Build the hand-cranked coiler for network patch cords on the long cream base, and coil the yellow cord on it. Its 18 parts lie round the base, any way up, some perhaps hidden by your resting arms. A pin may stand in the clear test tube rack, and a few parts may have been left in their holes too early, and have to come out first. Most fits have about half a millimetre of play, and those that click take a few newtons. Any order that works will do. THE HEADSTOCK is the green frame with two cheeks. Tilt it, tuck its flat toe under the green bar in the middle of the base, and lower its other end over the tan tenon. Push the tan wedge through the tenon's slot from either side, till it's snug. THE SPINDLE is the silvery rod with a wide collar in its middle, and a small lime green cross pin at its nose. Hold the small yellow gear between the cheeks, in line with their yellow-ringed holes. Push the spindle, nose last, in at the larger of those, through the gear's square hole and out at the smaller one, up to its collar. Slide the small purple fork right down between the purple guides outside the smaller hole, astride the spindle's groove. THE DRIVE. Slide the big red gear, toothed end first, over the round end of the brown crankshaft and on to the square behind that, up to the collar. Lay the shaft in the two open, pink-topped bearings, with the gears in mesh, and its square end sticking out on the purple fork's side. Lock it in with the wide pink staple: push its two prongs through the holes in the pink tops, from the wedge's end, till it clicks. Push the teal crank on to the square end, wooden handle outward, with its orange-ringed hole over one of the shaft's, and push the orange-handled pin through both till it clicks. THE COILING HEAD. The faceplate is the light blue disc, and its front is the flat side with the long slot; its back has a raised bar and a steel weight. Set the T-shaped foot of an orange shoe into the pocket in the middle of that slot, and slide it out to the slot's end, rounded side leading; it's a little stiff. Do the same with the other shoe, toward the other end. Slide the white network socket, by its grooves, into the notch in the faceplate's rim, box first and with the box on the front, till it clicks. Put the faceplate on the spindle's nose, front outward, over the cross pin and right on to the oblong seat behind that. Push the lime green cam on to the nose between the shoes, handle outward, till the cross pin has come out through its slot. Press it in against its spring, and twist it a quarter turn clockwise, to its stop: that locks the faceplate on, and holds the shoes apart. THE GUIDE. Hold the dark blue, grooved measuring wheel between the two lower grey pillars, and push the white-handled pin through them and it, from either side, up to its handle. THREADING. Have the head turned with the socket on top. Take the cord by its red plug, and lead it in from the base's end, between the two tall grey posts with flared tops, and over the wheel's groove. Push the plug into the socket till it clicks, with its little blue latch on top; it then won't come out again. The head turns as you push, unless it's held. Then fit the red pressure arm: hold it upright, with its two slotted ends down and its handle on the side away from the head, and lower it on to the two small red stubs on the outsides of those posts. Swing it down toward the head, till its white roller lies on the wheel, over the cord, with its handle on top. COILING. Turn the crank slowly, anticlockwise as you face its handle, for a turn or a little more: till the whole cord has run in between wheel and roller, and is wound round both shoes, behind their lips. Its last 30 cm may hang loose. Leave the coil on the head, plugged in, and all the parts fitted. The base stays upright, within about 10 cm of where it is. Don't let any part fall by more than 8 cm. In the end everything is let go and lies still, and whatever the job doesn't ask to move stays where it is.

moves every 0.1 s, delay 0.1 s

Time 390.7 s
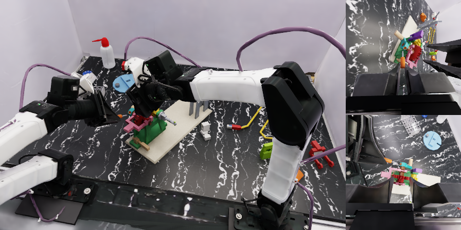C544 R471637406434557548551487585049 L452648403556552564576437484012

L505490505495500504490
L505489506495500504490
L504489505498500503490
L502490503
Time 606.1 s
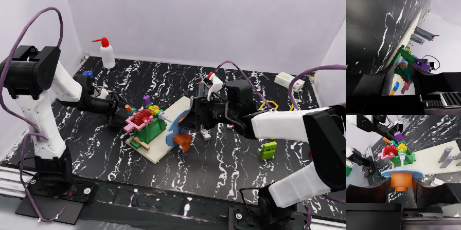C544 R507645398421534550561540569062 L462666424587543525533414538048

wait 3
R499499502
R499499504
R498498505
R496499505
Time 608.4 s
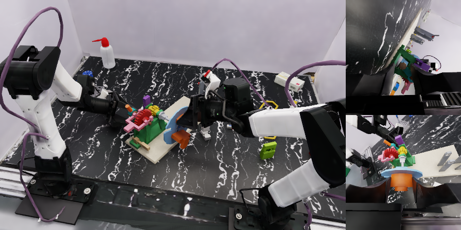C544 R506644400420533551560539570062 L462666424587543525533414538048

R499498500500499501490
R505500505493501506490
R505502504496501502490
R501503501501501497490
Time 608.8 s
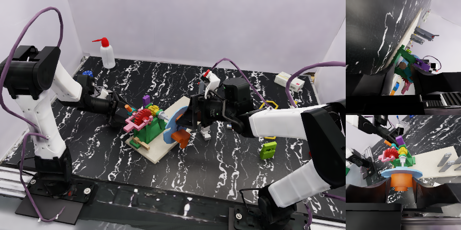C544 R506644400420533551560538570062 L462666424587543525533414538048

R497500499502499498490
R498498499499499502490
R502499501496500504490
R504501502494501504490
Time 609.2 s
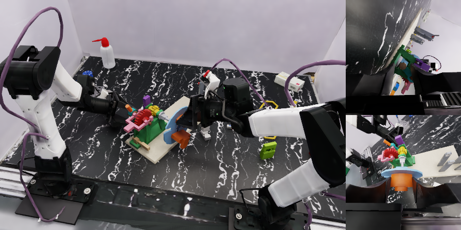C544 R505644400420533551560538570062 L462666424587543525533414538048

R501503501495500502490
R498505500497499499490
R496505501497499499490
R495504502497498499490
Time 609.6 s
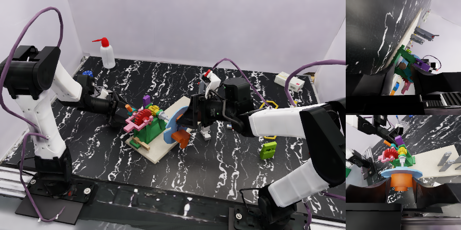C544 R506644400420533551560539570062 L462666424587543525533414538048

R497504502497499499490
R498505501497499499490
R499505500
R500505500
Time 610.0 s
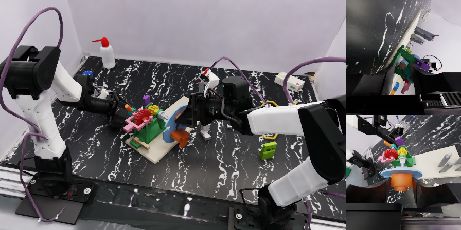C544 R505644401420533550560539570062 L462666424587543525533414538048

R500505500
R500505500
R500505500
R500504499
R500503499
R500502498
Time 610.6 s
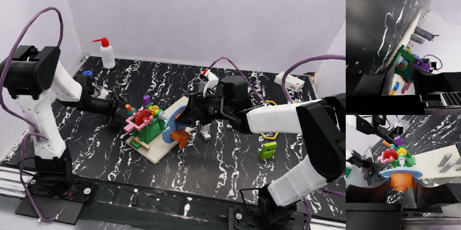C544 R505644402420534550560540569062 L462666424587543525533414538048

R500502498
R501502498
R501502498
R501502499
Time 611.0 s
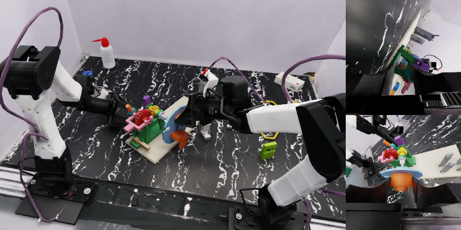C544 R504644401420534549560540570062 L462666424587543525533414538048

R500502499
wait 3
R498501504502501499490
R494500508504502497490
R494500508504502497490
R492497510505502497490
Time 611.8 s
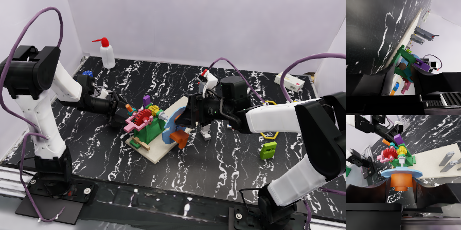C544 R503645402420535549560539570062 L462666424587543525533414538048

R493498510505502497490
R493498511506502497490
R492498510506502497490
R491498508505501498490
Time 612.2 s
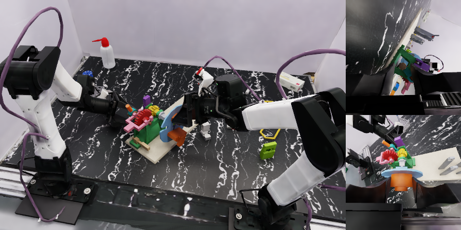C544 R501645403421536549561536571062 L462666424587543525533414538048

R491497508505501498490
R492498507504501498490
R495498506504502498490
R497498505503502499490
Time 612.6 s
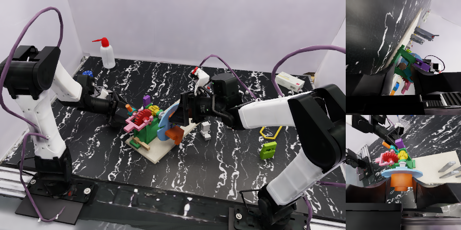C544 R499645404421536549560533573062 L462666424587543525533414538048

R499498504503502499490
R499498504502502500490
R499498504
R499499504
R499498504
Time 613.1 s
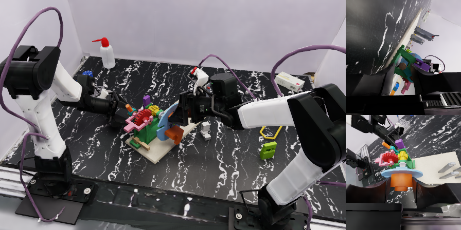C544 R499645405421536550561532573062 L462666424587543525533414538048

R499498503
R500498502
R500498502
R500498501
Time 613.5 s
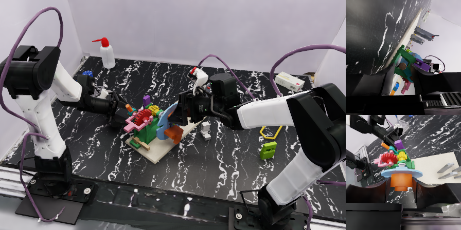C544 R499645405422536551562532572062 L462666424587543525533414538048

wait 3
R497498501
R495497501501499500490
R494497502
R493496503
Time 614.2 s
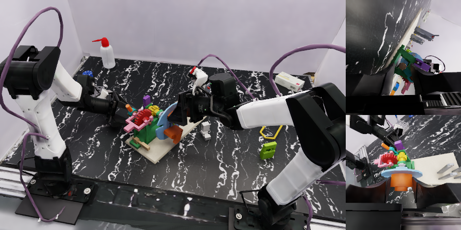C544 R498645406422535551561531573062 L462666424587543525533414538048

R493495504502499501490
R494493504502499502490
R499495506500500502490
R503496507499501503490
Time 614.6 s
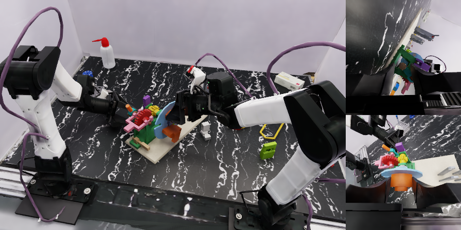C544 R497644406421535551561531573062 L462666424587543525533414538048

R499495503503500500490
R495495497507499496490
R498496499501499501490
R503497504495500506490
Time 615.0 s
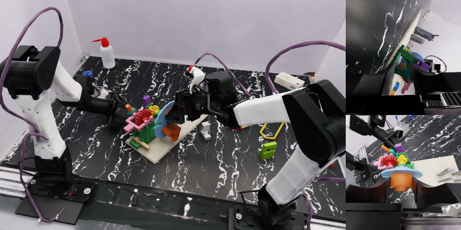C544 R496644407422535552562529573062 L462666424587543525533414538048

R504496503498500503490
R501496500504500498490
R498495498504499498490
R500494500501499501490
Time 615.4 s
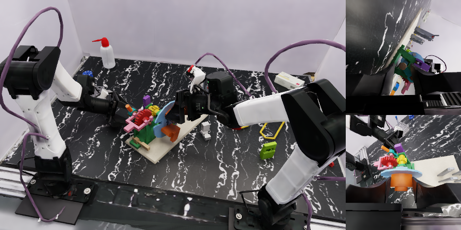C544 R497645407422535552561530573062 L462666424587543525533414538048

R503496502498500503490
R506498505496501503490
R501497500501500500490
R497494497506499496490
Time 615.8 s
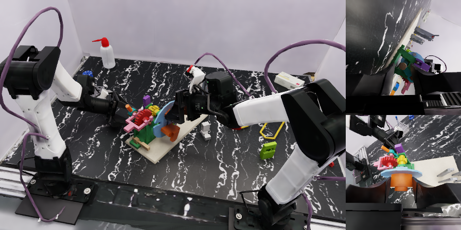C544 R496644408422535552561530573062 L462666424587543525533414538048

R500496500501500501490
R505497504494500506490
R506498503498501502490
R502499500503501496490
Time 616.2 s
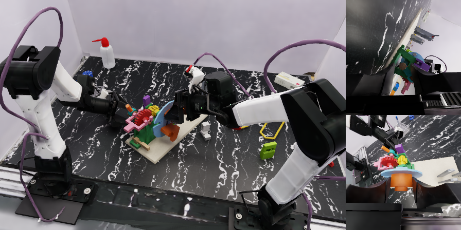C544 R497645408421534551561532572062 L462666424587543525533414538048

R500497499503500498490
R502495501501500501490
R505496503498501502490
R506497504497502503490
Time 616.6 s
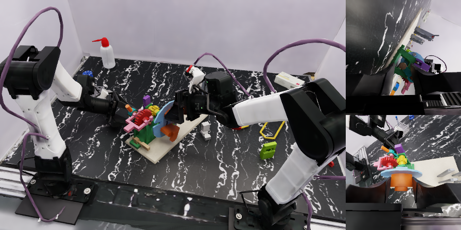C544 R496645408422534552561530573062 L462666424587543525533414538048

R503497501500501500490
R501497498503500497490
R499498496506500495490
R500498497506500494490
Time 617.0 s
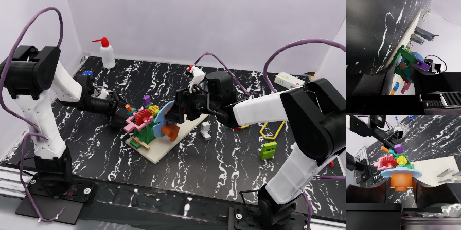C544 R496645408422534552561530573062 L462666424587543525533414538048

R501499497501500498490
R504500498495499502490
R503500499494499503490
R501501498495499502490
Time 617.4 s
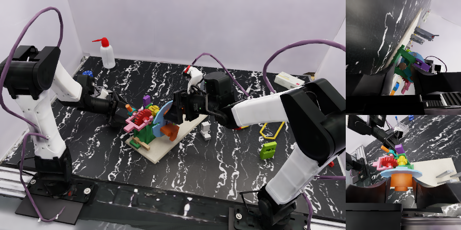C544 R496644408422534552562527574062 L462666424587543525533414538048

R500501498496499501490
R500501498496499501490
R500501498497499501490
R500501498497499501490
R500501498497499501490
R501501498497499500490
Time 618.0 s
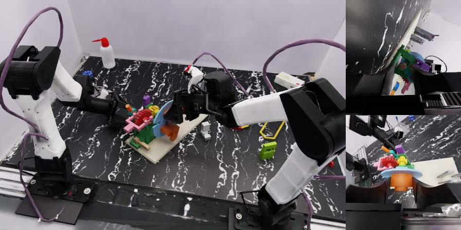C544 R495644408422534552561529574062 L462666424587543525533414538048

R501501498
R501501498
R501501498
R500501498
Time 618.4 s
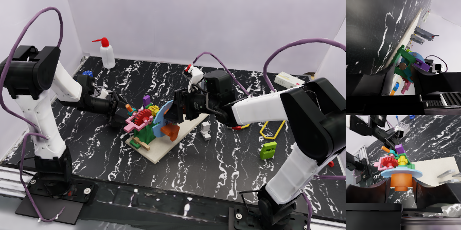C544 R496644408421535551561530573062 L462666424587543525533414538048

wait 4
R499501498
R498500501
R497499504500501500490
R496499506
R495499508
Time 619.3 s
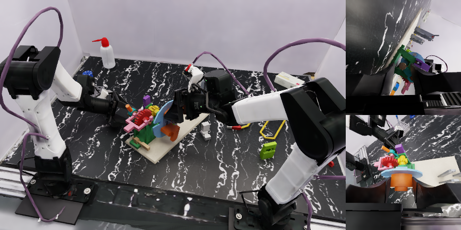C544 R495644408421536550561531573062 L462666424587543525533414538048

R493498509
R494498508
R495498506
R496498505
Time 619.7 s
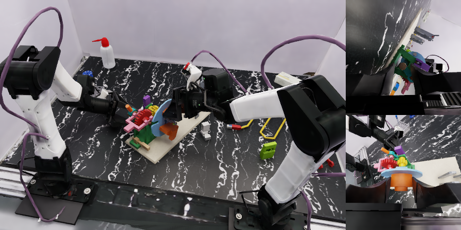C544 R494644409421536550561532573062 L462666424587543525533414538048

R497498504503502500490
R497498504503501500490
R498498504503502500490
R499498504
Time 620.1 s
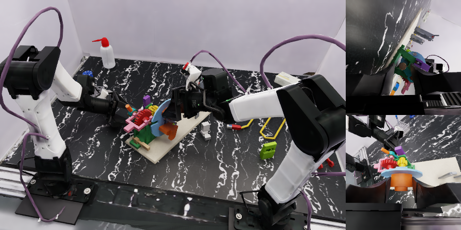C544 R494644409422537550561532573062 L462666424587543525533414538048

R499498504
R499498503
R500499503
R500499502
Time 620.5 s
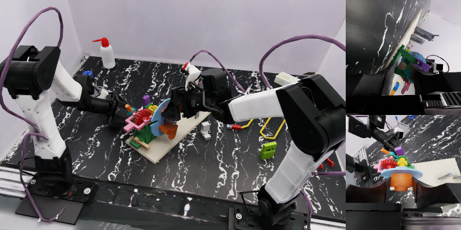C544 R493644410422536551561531573062 L462666424587543525533414538048

R500499502
R500499502
R500499502
R500499502
R500499502
R500499502
R500499502
hold
R500500501500500500522
R500500501500501500522
R500500501500501500521
R501504497
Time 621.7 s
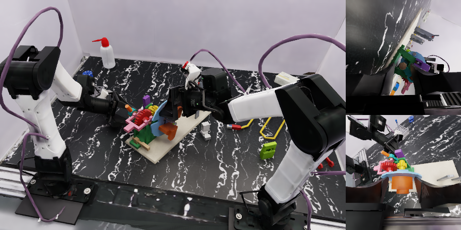C544 R493643411422533553562529573083 L462666424587543525533414538048

R502506495496499499500
R502506495496499499500
R502506495496499499500
R502506496497500499500
R502506496497500499500
R502506496497500499500
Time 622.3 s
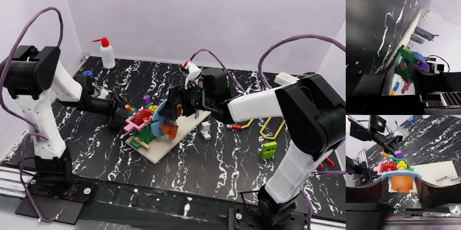C544 R493643411422533553562530573083 L462666424587543525533414538048

R502505497497499499500
R502504497
R501503498
hold
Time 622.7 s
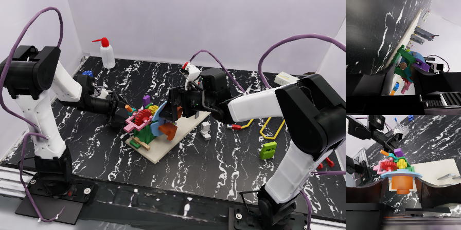C544 R493644410422535552562531572083 L462666424587543525533414538048

hold
hold
hold
hold
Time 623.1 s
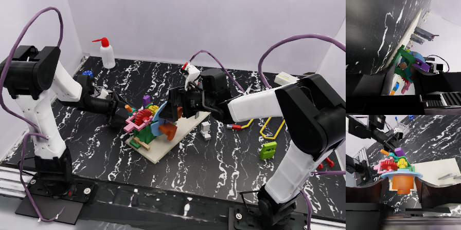C544 R493644410422536551562531572083 L462666424587543525533414538048

hold
hold
R511499490498499498500 L492495492497501500500
R522500479495498496500 L484491484494502499500
R522499479496498495500 L484490484494502499500
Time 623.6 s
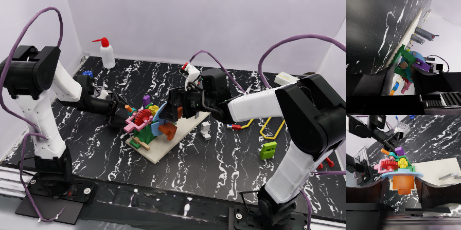C544 R494644409422537550561533572083 L460666422586545524533415542048

R530501475496495491500 L482483489499502499500
R535511470495491485500 L483480494502502499500
R531518474493492485500 L487482497503502498500
R532516477495490482500 L492486501505502498500
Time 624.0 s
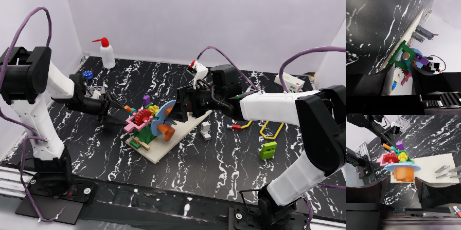C544 R503642403423544546561529574083 L454662421585546525533416543048

R530513480497487480500 L498491502505502498500
R534510483498485477500 L500494502504502498500
R538509483499484475500 L500494502504502498500
R538511480498483474500 L500493502504502498500
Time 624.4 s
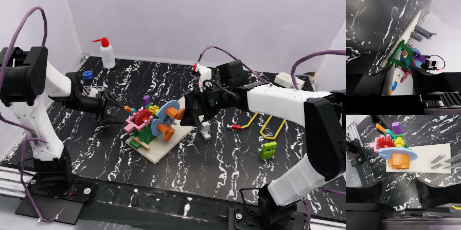C544 R512643401428558538558519579083 L454661421586545524533416542048

R539515479497482473500 L500494502504502499500
R541518479495483472500 L500494503504502499500
R543521481495483471500 L500493503503502498500
R544521481495484470460 L500494502503501498500
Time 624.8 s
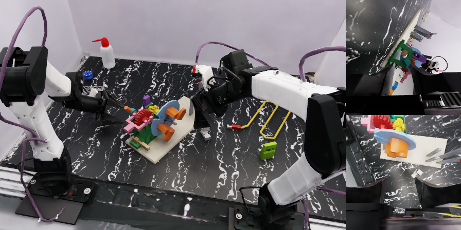C544 R520643399436571530549508587083 L454661421586545524533415541048

R545519482495484470460 L500496501
R545517482495484470471
R546516484495484470500
R546515484495485470500
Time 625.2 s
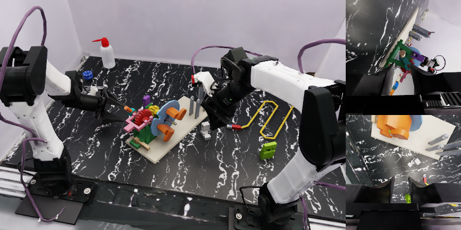C544 R531646396454586520535497594043 L454660421587543524532414539048

R547515484495485470500
R546513484495484470500
R545512484495484470500
R545511485495484470500
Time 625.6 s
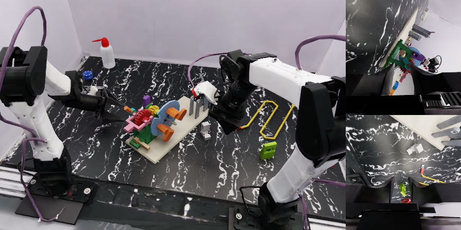C544 R541649394474595515521491597043 L454660422587543525532414539048

R545510486495484470500
R546510485495484469500
R546512483494484469500
R546514480492484468500 L500501498
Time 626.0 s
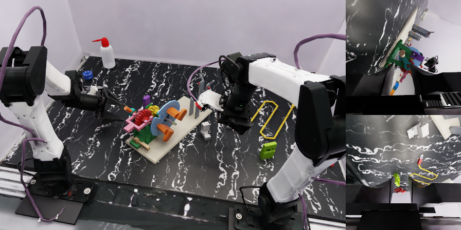C544 R551650395495599516506484599043 L454659422587543525532413538048

R546515478491484468500 L500501498
R536511481492488475500 L500501498
R533509482493489476500 L500502498
R530507484494490478500 L500502498
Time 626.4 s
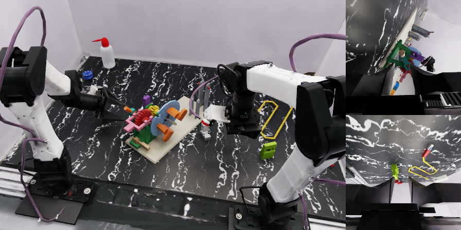C544 R559653393512598514493487599043 L454659422587543525532413538048

R529507483494490479500 L500502499
R524505486495491483500
R520504487496492486500
R517503487496493488500
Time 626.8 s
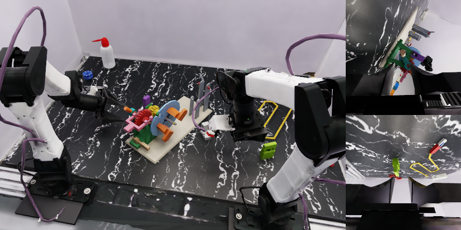C544 R565655391525596512484492598043 L454659421587543525532413538048

R516504485495494489500
R516505484495494489500
R516505484495495489500
R515505484495495489500
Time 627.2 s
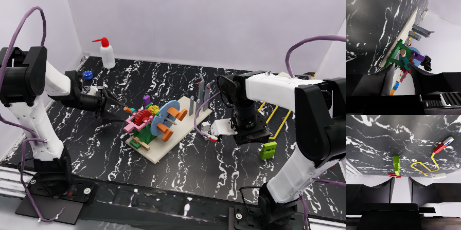C544 R567656389529595512481493598043 L454659421587543525532413538048

R513503487495496491500
R511502488496496492500
R509501489496497493500
R509501488496497493500
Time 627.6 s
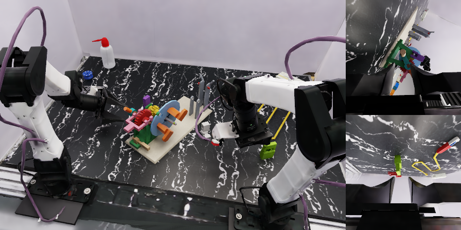C544 R569657389532594512479495598043 L454659421587543525532413538048

R509501488496497494500
R509501488496498494500
R508501489496498495500
R505500492497499496500
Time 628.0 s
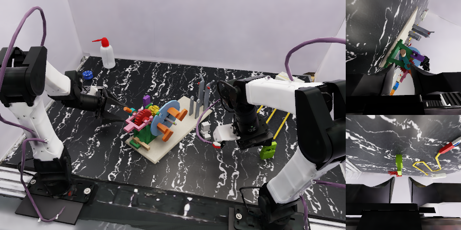C544 R570657388534593512477496597043 L454659421587543525532413538048

R504500494497499497500
R502500495
R501500497
hold
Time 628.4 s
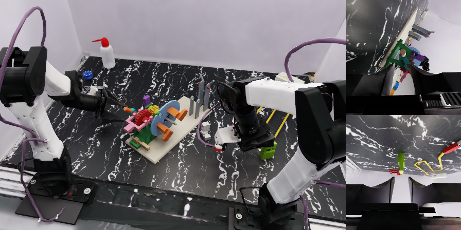C544 R571657386537592510476499597043 L454659421587543525532413538048

hold
hold
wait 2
R500503504504499502500
R501505508507498502500
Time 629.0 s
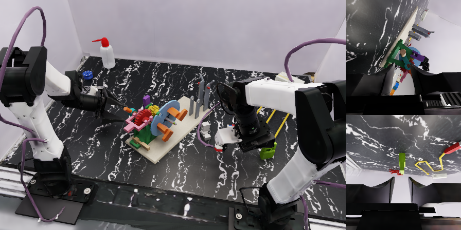C544 R571657386537592510476500597043 L454659421587543525532413538048

R502507509509497503500
R502507512511497503500
R503510511508498502500
R504511510505500501500
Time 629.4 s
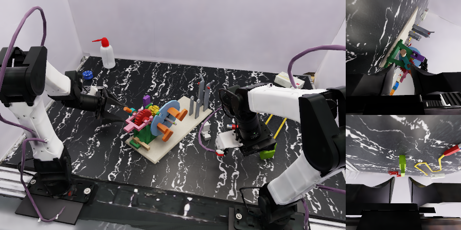C544 R571660385535592515472495596043 L454660421587543525532413538048

R505511510502501501500
R504508509
R505509507499502500500
R504510505498502499500
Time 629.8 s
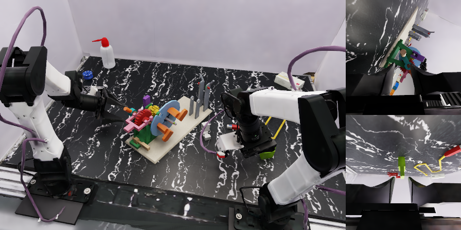C544 R572662386535592516472494596043 L454660421587543525532413539048

R505512505496503499500
R505512505496503499500
R505510506497503499500
R504505507
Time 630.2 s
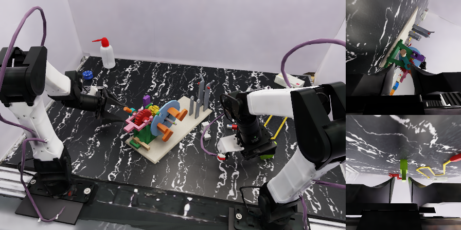C544 R574665385537592510474501596043 L454660421587543525532413539048

R502502509
R501500509
R501500509
R501500509
R501500509
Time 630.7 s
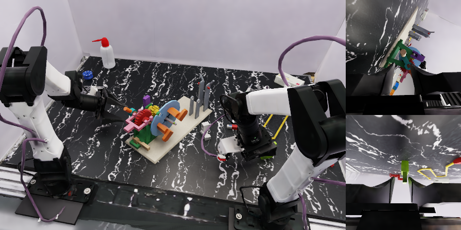C544 R574666385538592508475502597043 L454660421587543525532413539048

R501500509
R500499508
R499497507
R499497505
